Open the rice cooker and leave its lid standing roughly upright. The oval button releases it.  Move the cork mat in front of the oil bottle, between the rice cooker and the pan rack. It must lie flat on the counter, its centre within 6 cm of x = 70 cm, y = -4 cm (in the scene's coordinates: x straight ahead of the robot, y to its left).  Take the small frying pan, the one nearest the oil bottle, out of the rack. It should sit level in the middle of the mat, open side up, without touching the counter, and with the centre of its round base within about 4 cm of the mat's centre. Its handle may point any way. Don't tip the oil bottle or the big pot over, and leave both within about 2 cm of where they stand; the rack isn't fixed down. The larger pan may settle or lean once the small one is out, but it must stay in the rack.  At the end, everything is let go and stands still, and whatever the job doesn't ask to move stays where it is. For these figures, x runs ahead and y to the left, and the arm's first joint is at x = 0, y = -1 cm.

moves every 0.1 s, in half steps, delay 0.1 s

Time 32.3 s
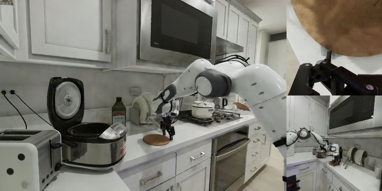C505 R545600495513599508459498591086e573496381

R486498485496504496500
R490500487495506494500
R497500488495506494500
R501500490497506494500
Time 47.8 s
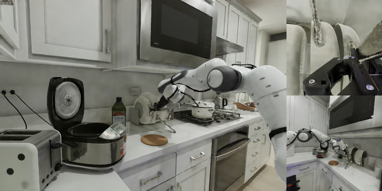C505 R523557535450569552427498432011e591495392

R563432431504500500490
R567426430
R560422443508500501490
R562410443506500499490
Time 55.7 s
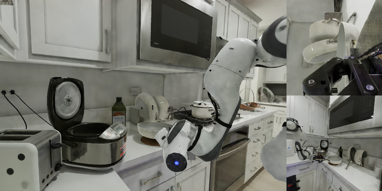C505 R541576448514510599501599490012e598473356

R488534483
R493530489
R496530496
R498530502
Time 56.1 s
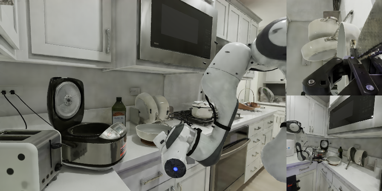C505 R539579445513510599501599490012e598474361

R498528504
R497528506
R495530507
R493530507
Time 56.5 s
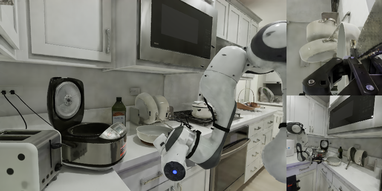C505 R539582444514510598501599489012e597476365

R493524505
R494522505
R494520505
R494520505
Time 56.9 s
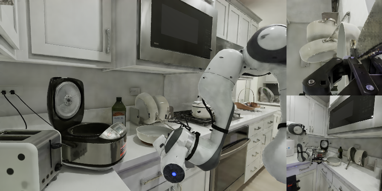C505 R539582445515510598500600490012e597477368

R496520502
R496520502
R496520502
R496518502
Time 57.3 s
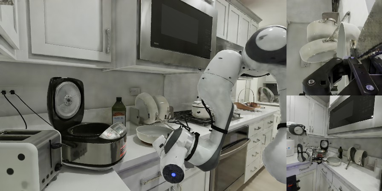C505 R539583445515509598500600491012e597477369

R498516500
R500514500
R502514498
R502512496496500498540
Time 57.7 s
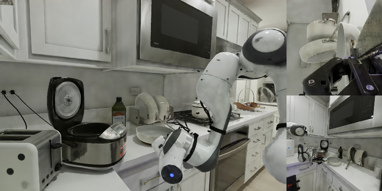C505 R538583445515509598500600491012e596479371

R502512496496500498540
R502510496496500498540
R502510496496500498540
R500510480494500499540
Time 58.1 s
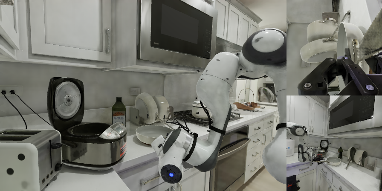C505 R538583446515509598500600491034e596479371

R496510466494500499540
R489504439494500499538
R487502423494502497529
R491496421496502496520
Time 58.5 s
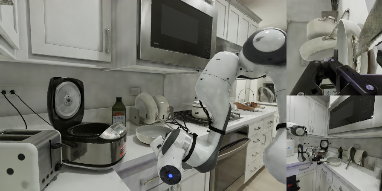C505 R535583442514510598499600490071e595478370

R498492428498502496510
R505492441
R510492451
R513494458
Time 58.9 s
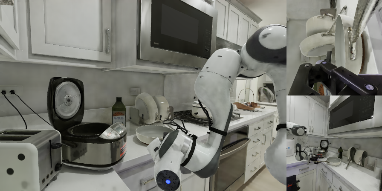C505 R531582433514511598499599489086e593478367

R514496462
R514496466
R515498468
R515498468
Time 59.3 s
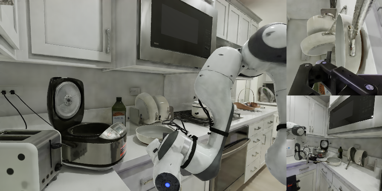C505 R530582429514511598499599489086e593477366

R515498468
R517498474
R518498480
R520500484
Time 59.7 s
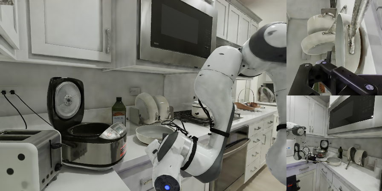C505 R530581426513511598500599489086e592477365

R521500486
R521500488
R517498488
R511496493
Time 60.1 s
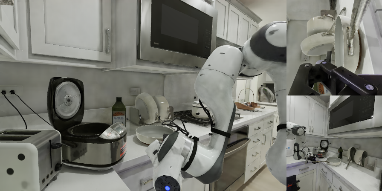C505 R532582425515511598500599488086e592477364

R506498497
hold
R500504502
R498504502
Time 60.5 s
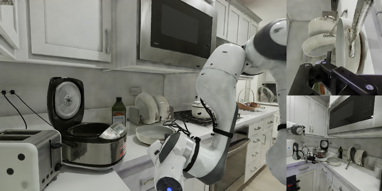C505 R532581424515510598501599489086e592476363

R498506502
R498506502
R498506502
R498506502
R498506502
R498504502
R498504502
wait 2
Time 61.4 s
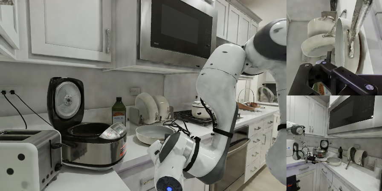C505 R533581425515511598501599489086e592476363

hold
hold
hold
hold
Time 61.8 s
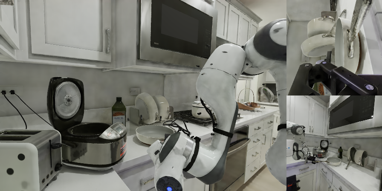C505 R533581425515511598501599489086e592476363

hold
hold
hold
hold
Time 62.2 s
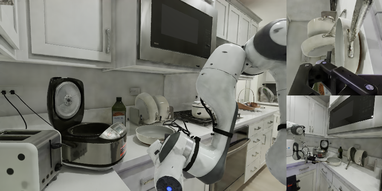C505 R532581425515511598501599489086e592476363

hold
hold
hold
hold
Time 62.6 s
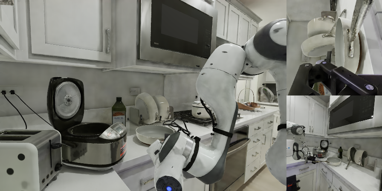C505 R532581425515511598501599489086e592476363

done
